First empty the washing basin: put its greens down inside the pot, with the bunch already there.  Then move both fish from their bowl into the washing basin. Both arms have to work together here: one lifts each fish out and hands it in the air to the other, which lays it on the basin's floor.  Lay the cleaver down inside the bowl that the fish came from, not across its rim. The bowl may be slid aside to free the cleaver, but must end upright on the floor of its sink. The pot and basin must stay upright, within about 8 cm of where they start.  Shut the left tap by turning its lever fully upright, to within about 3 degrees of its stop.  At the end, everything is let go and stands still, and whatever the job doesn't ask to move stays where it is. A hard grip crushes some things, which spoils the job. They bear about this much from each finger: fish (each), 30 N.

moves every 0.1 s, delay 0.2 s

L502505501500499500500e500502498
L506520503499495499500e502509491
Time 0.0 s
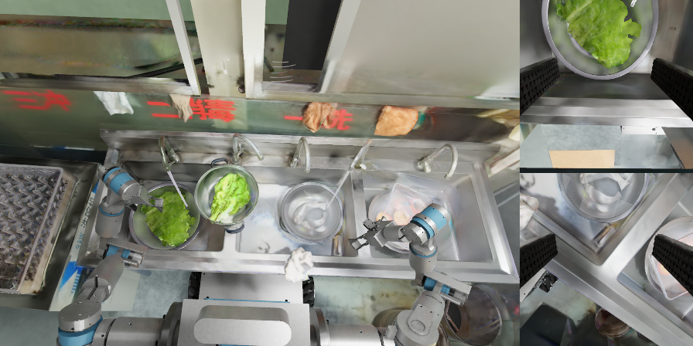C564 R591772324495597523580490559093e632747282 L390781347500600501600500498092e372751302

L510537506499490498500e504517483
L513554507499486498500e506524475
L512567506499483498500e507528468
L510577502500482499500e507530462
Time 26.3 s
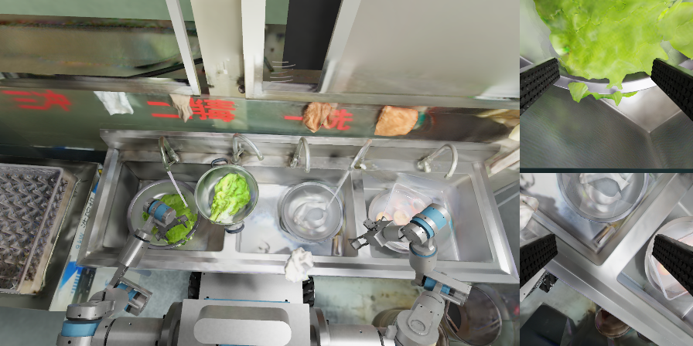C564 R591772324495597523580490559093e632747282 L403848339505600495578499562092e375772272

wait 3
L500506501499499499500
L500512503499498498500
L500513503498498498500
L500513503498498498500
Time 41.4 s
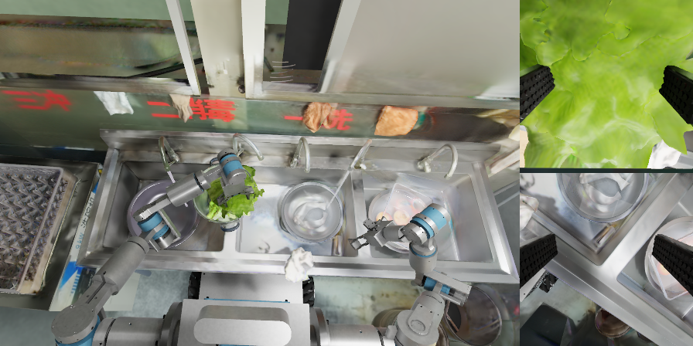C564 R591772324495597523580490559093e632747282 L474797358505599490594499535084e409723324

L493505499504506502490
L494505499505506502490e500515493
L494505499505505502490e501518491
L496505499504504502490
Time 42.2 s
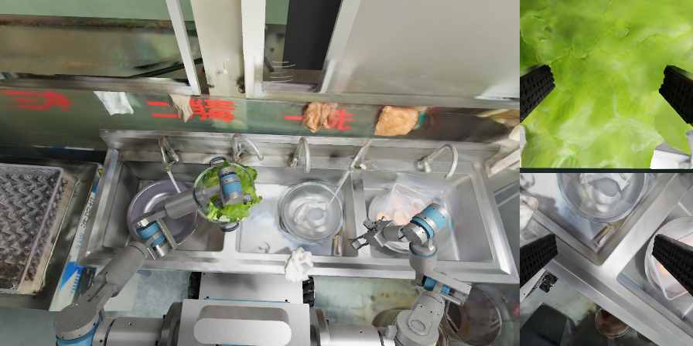C564 R591772324495597523580490559093e632747282 L471801357500600504598499519083e406733320

L498503500503502501490
L498502500503502501490
L497502500504502501490
L498502500504502500490e502514491
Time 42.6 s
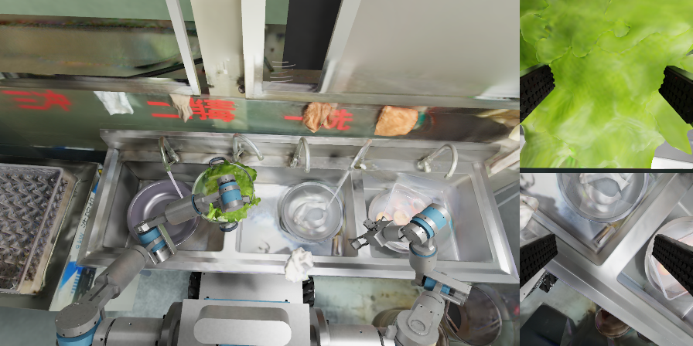C564 R591772324495597523580490559093e632747282 L470802358499600509599499516083e406738317

L498502501503502500490e504515490
L498503500502501501490
L498502500502501501490
L498502500503501500490
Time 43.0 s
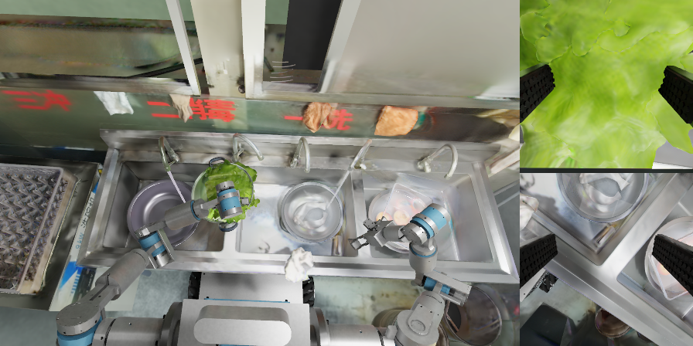C564 R591772324495597523580490559093e632747282 L468803358499599514599499514083e405743314

L498502500503502500490e503511491
L499502500e507511491
L500503499
L500503500
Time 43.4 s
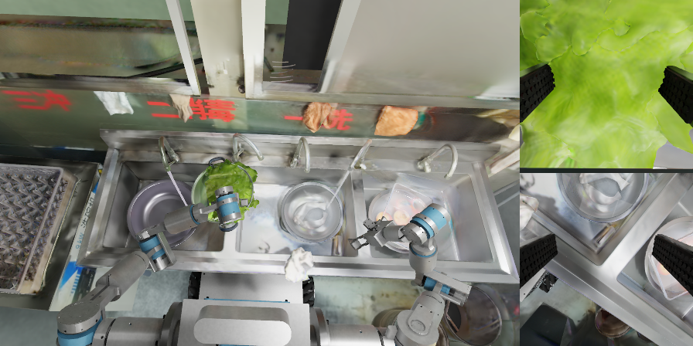C564 R591772324495597523580490559093e632747282 L468804358499598518599499511083e405745312

L500503500
L500502500
Le506504496
Le506504496
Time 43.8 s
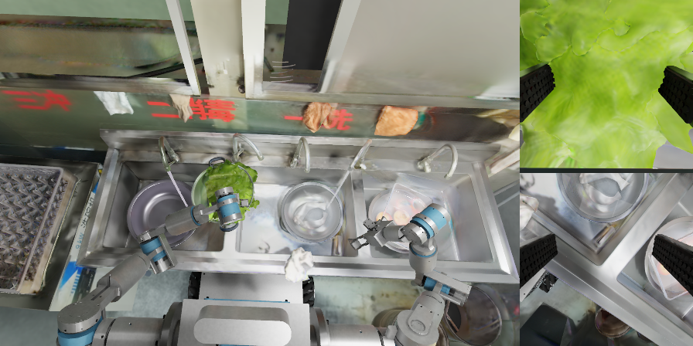C564 R591772324495597523580490559093e632747282 L468804358499598518599499511083e406746311

hold
hold
hold
hold
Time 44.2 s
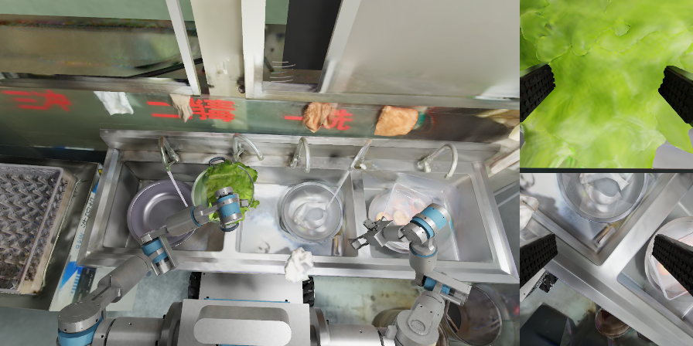C564 R591772324495597523580490559093e632747282 L468804358499598518599499511083e407747310

L503500500
L505500500
L506500500
L506500500
L504500500
L503500500
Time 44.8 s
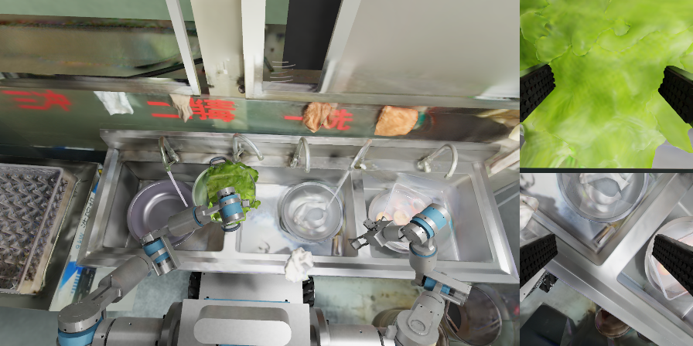C564 R591772324495597523580490559093e632747282 L470805358499598518599499511082e408747310

L504500500e508502497
L504500500e508502497
L504500500
L504500500
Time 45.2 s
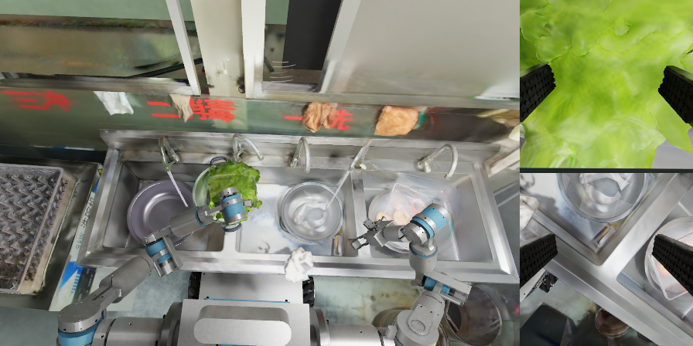C564 R591772324495597523580490559093e632747282 L471805358499598518599499511082e410747310

L503500500
L503500500
L503499500
L503499500
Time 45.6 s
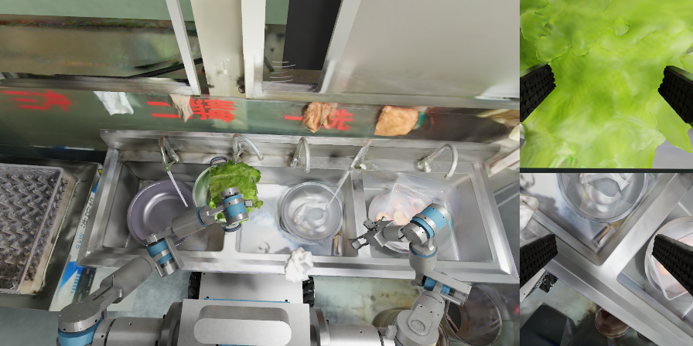C564 R591772324495597523580490559093e632747282 L472805358498598518599499512082e411747309

L503500500
L503500500
L503500500
L503500500
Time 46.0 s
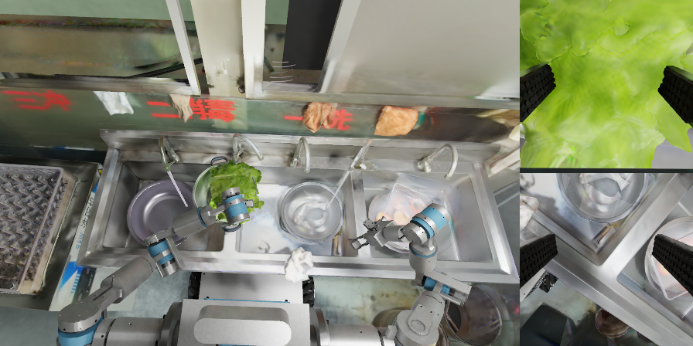C564 R591772324495597523580490559093e632747282 L473805358498598518599499512082e412747309

L503500500
L503500500
L503500500
L502500500
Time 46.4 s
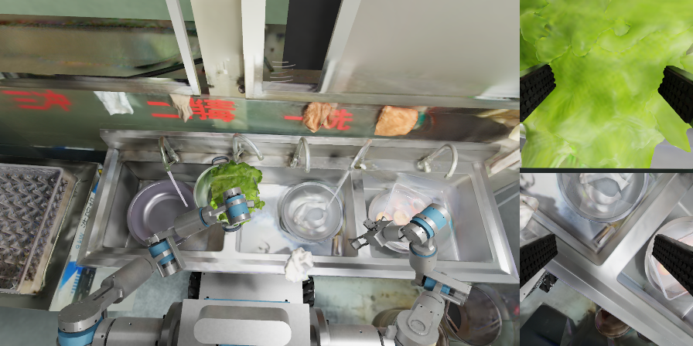C564 R591772324495597523580490559093e632747282 L474805357498598517599499512082e413747309

hold
hold
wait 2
L499500500500500500514
L498500500500500500513
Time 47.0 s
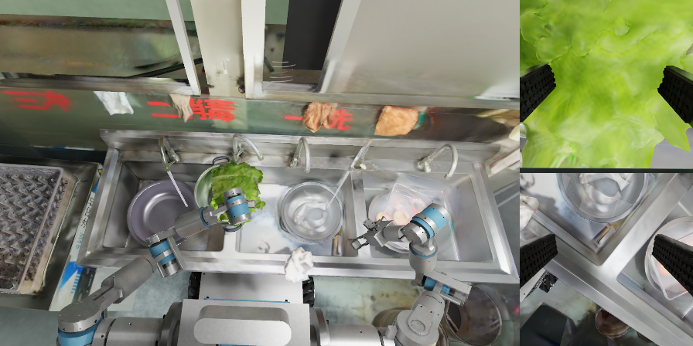C564 R591772324495597523580490559093e632747282 L474805357498598517599499512082e413747309

L499500500500500500512
L499500500500499500506
L499495498
L498491495
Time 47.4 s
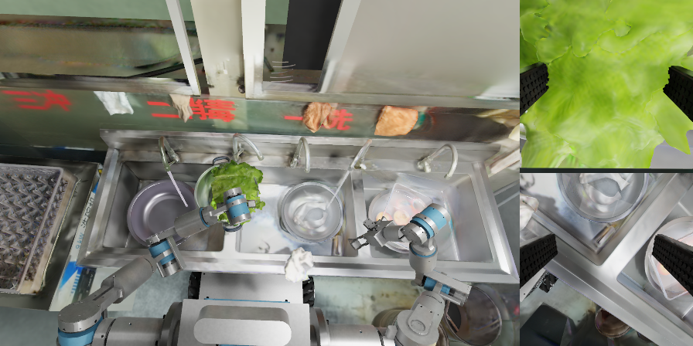C564 R591772324495597523580490559093e632747282 L474806358498598517599500512091e413747309

L498488495
L499487497
L499486498
L499485498
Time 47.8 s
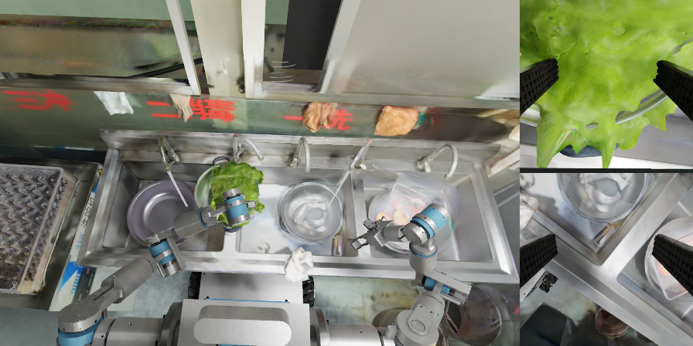C564 R591772324495597523580490559093e632747282 L473801356498598517599500511092e414746309

L499489499
L499490498
L499488497
L500486497e500491507
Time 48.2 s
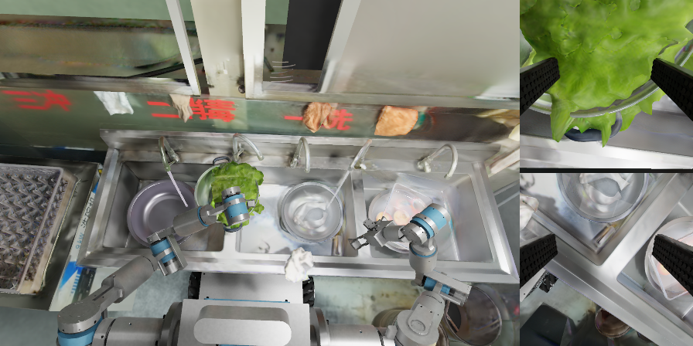C564 R591772324495597523580490559093e632747282 L473796355498598517599500511092e414744311

L500486497e499490508
L500486497
L499488497
L498494499
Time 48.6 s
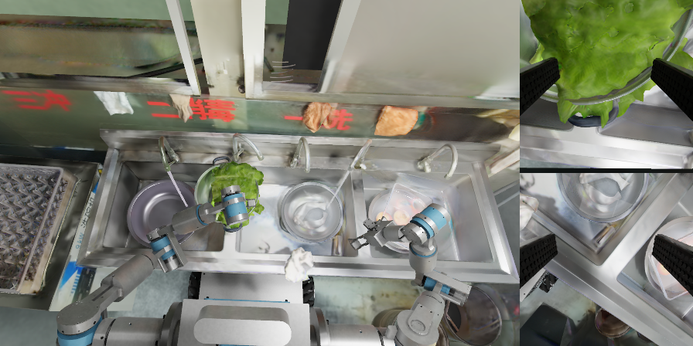C564 R591772324495597523580490559093e632747282 L473790353498599517599500511092e415742312

hold
hold
hold
L500500500500501500500e500499501
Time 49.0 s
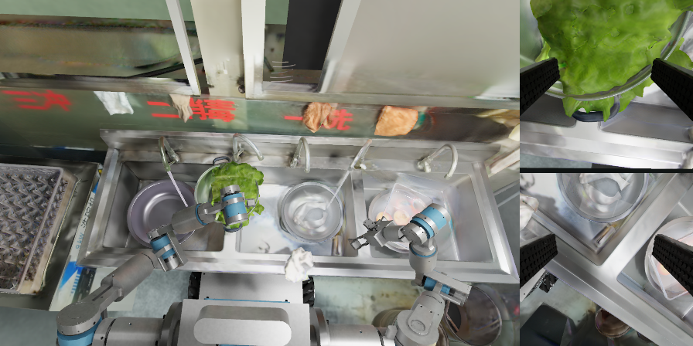C564 R591772324495597523580490559093e632747282 L473789353498598517599500511092e415741313

L503499500500504500500e499499501
L505498501499508499500e498499501
L508498501499513498500e496499502
L511497501500516497500e494499502
L513495501500518496500e493498503
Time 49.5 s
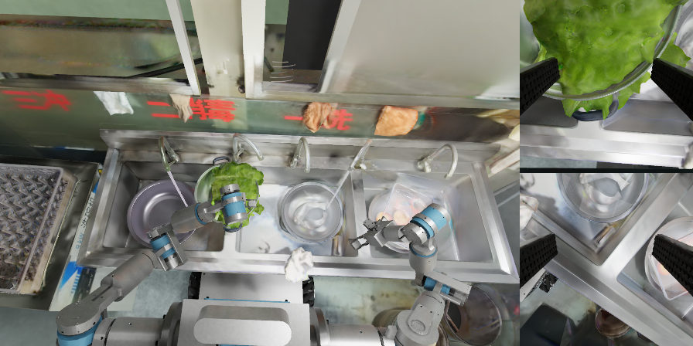C564 R591772324495597523580490559093e632747282 L476788353502599516600498499092e415740314

L515494501500521496500e493498503
L516492501501523495500e492498503
L517491501502524494500e490498503
L517489501503525494500e490497504
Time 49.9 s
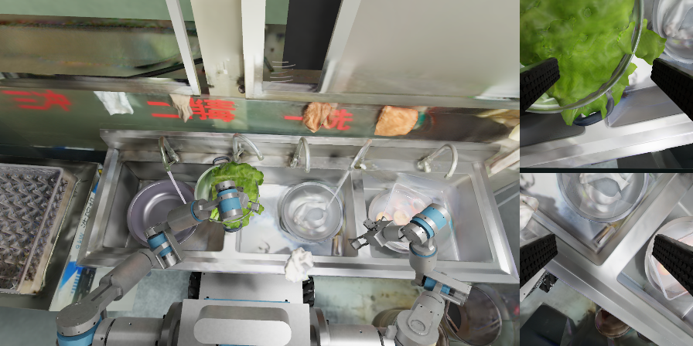C564 R591772324495597523580490559093e632747282 L482785353513598514594492468092e412740315

L518488500504526494500e491497504
L518486500506526494500e491497504
L517485500506526494500e491496504
L517484499507525494500e491496504
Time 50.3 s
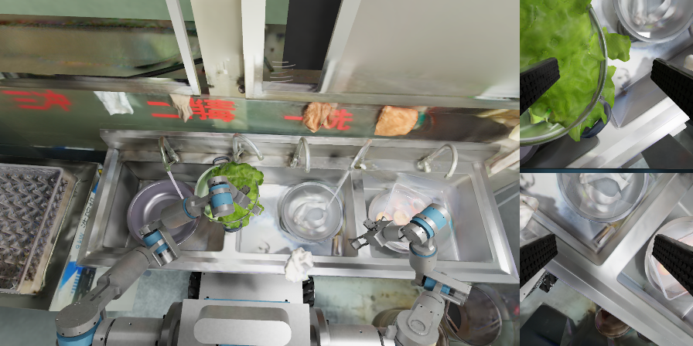C564 R591772324495597523580490559093e632747282 L490780353527595512573488433092e408738316

L516483499507523494500e491496503
L514484499507522494500e492496503
L513484499508520494500e492497502
L512485499507517495500e493497502
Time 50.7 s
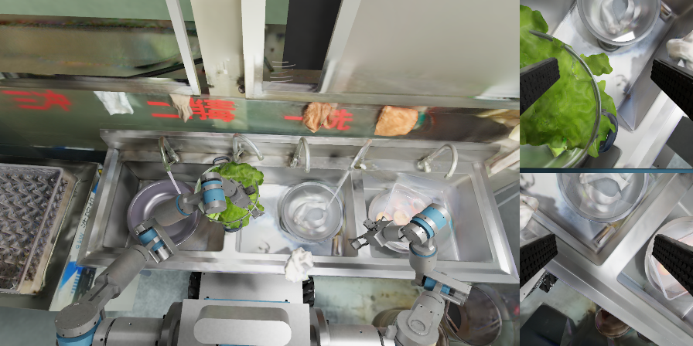C564 R591772324495597523580490559093e632747282 L497773352540591510543491410092e405737318

L510487499506515496500e495497502
L508489499506512497500e496498502
L505492499504508497500e496499501
L503495499502505498500e497499501
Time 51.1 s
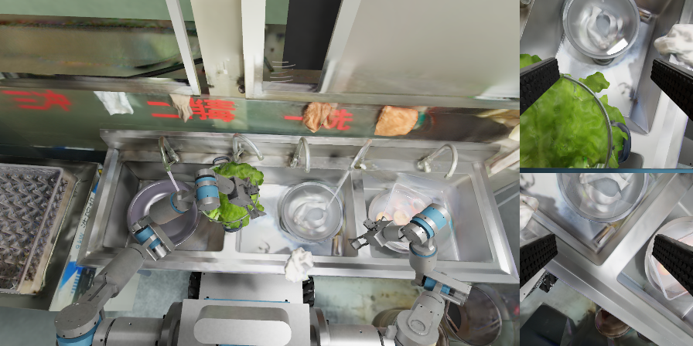C564 R591772324495597523580490559093e632747282 L501768352548587509521498402092e402736318

Le499499500
hold
hold
hold
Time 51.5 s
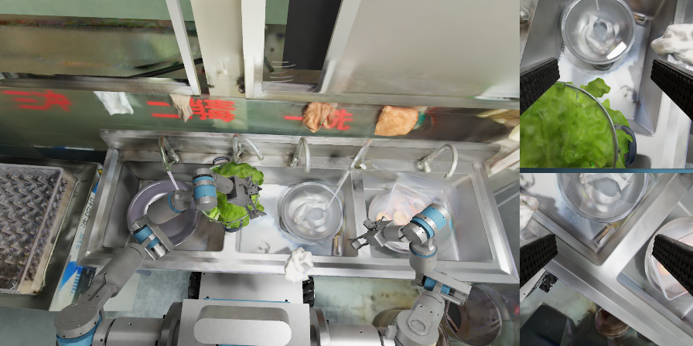C564 R591772324495597523580490559093e631748283 L502767352550586508517500401092e401736319

hold
R496502505499502502500e497502501
R484507518498509507500e487507504
R471516532496517511500e475514507
R463528543492523513500e465518509
R460541546489526512500e458520509
R462552540488527508500e455520506
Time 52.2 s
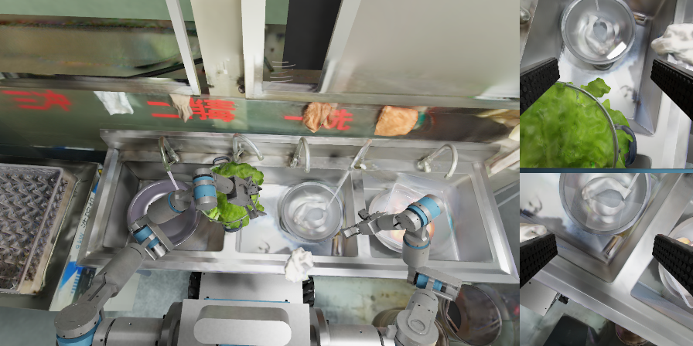C564 R581779338486597519592506539093e622752285 L502767352550586508517500401092e401736319

R465560532488525504500e453519503
R471560521489521500500e457515501
R478551510491515498500e466511500
R487531503494508498500e479506500
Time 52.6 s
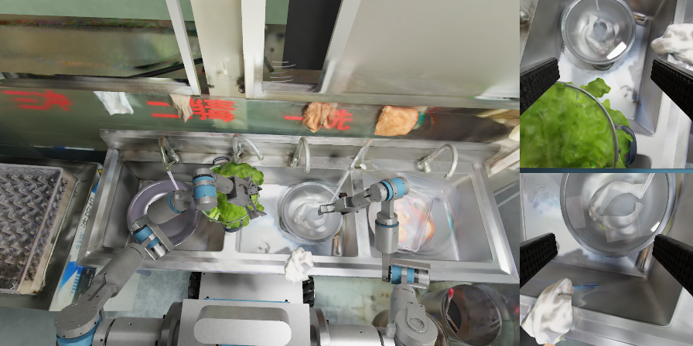C564 R568802352484598509599516499093e606759288 L502767352550586508517500401092e401736319

R495512500497503499500e492502500
R498502500
hold
hold
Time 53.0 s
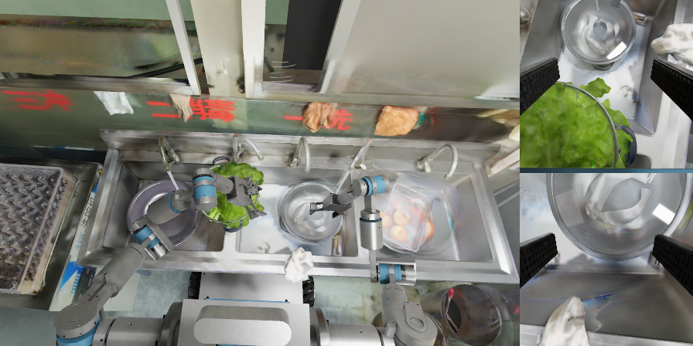C564 R565811353486599504599514492093e599761288 L502767352550586508517500401092e401736319

hold
R499503504500502500500e499501499
R497512515501509500500e493501500
R494523527501517500500e485502501
R492535534500522499500e478501503
R492544536500525498500e473500504
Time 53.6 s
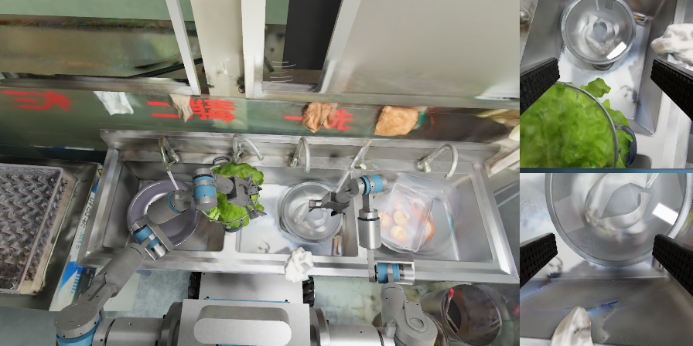C564 R564816359487599507597514478093e595761288 L502767352550586508517500401092e401736319

R492551535501526496500e470500503
R493555529501524494500e468499503
R493554521502521493500e469498502
R493548513503516494500e472498500
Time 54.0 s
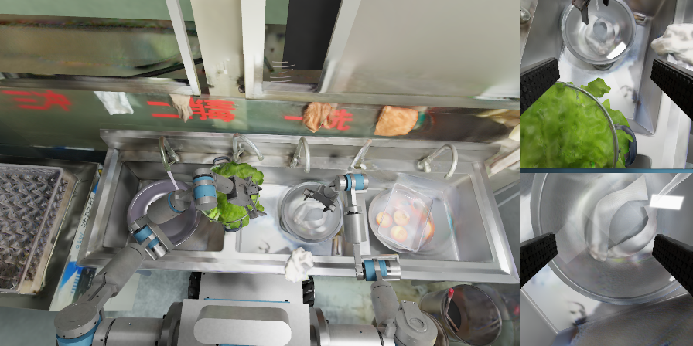C564 R562837374496599511581509443093e584761290 L502767352550586508517500401092e401736319

R493541508503512494500e475498500
R493531503502509495500e481497500
R494518501501504497500e489498501
R497506501e496499500
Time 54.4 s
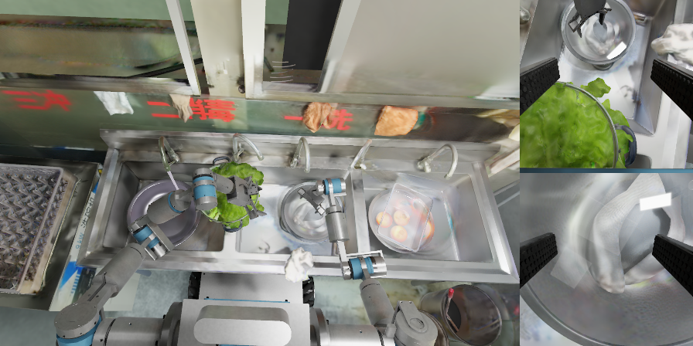C564 R559856377508599514568505427093e575761291 L502767352550586508517500401092e401736319

hold
hold
hold
hold
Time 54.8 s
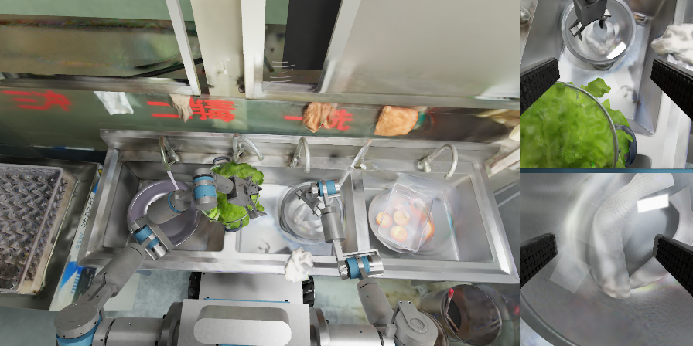C564 R559857378509599514568505427093e572760291 L502767352550586508517500401092e401736319

R498506499500499500495
R496511498500498500495
R496513498500498500489
R497511498500498500489
R498511499500499501489
R499513500500500501489
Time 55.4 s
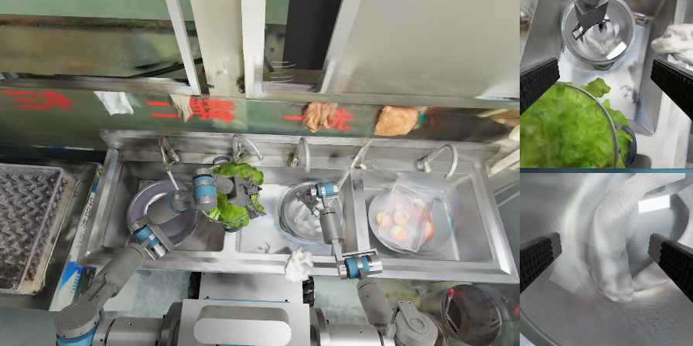C564 R558861378509598515569505428081e572760291 L502767352550586508517500401092e401736319

R500508500500500500489
R500506500500500500492
R500508501
R500507500
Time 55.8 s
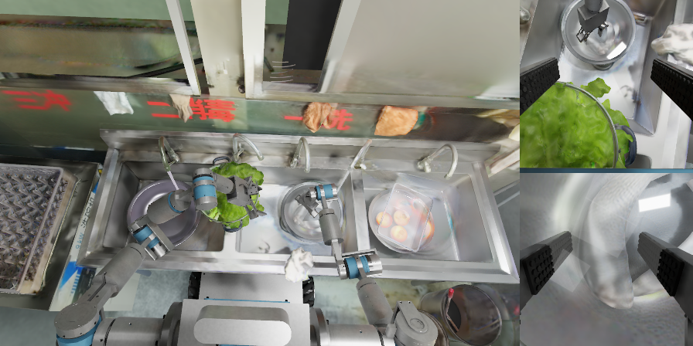C564 R557865377508599515570505428067e571760291 L502767352550586508517500401092e401736319

R499505500
R502504499
R504503497
R502502497500500500495
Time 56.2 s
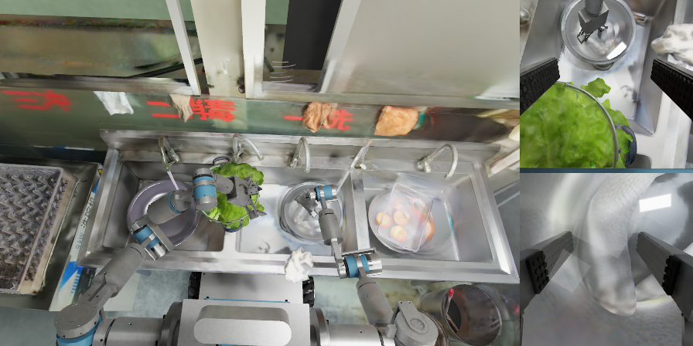C564 R557868377508599515570505428067e571760291 L502767352550586508517500401092e401736319

R501501498500500500495
R501500500500500500489
R500500500500500500489
R500500500500500500489
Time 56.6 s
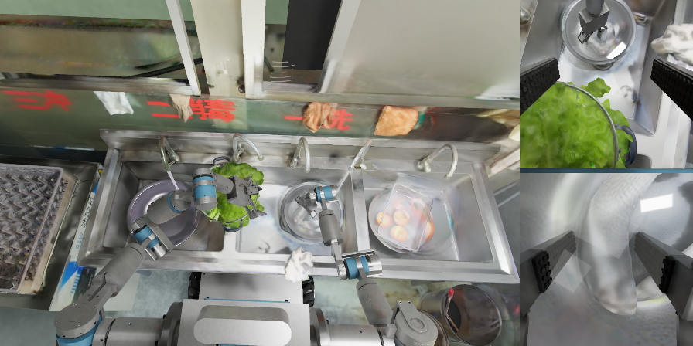C564 R557868377508598516570506429060e571760291 L502767352550586508517500401092e401736319

R500500500500500500489
R500500500500500500489
R500500500500500500489
R500500500500500500495
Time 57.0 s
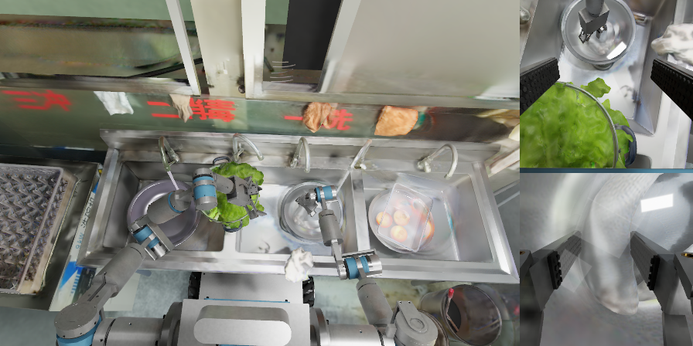C564 R557868377507598516570506429050e571760291 L502767352550586508517500401092e401736319

R500500500500500500495
R500496500500500500495
R500492500500500500505
R500489500
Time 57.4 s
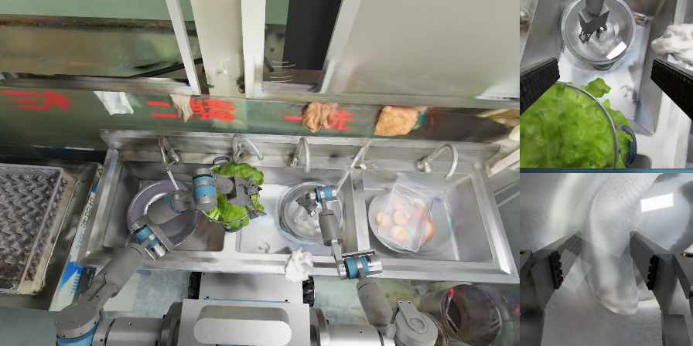C564 R557867377507599515570506429049e572760290 L502767352550586508517500401092e401736319

R500487500500500500505
R500486500500500500505
R500486500
R500489500500500500505
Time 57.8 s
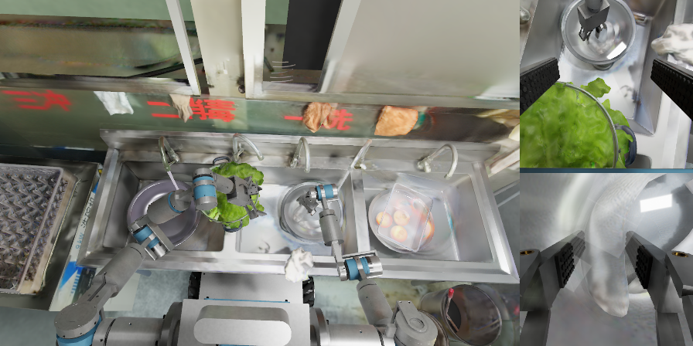C564 R557862377508599515570506429042e572761290 L502767352550586508517500401092e401736319

R500500500500500500505
R500500500500500500505
R500498500500500500505
R500499500500500500505
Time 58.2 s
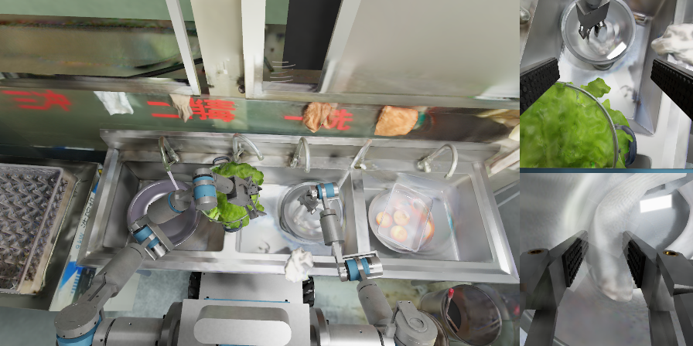C564 R557860376507599515570506429036e572761289 L502767352550586508517500401092e401736319

R500500500500500500505
R500500500500500500505
R500500500500500500505
R500500500500500500505
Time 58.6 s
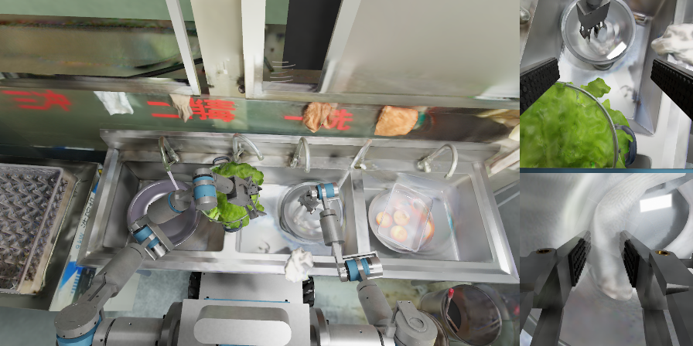C564 R557860377507599515570506429029e572762289 L502767352550586508517500401092e401736319

R500500500500500500505
R500500500500500500505
R500500500500500500505
R500500500500500500505
